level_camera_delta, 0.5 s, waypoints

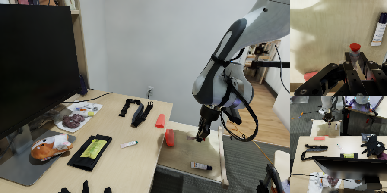R 262 497 601, -12 99 2, -24 -1 -97, 19. Camera 526, 2 46 89, 100 -5 0

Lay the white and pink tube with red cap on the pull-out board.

R495580510502503503481
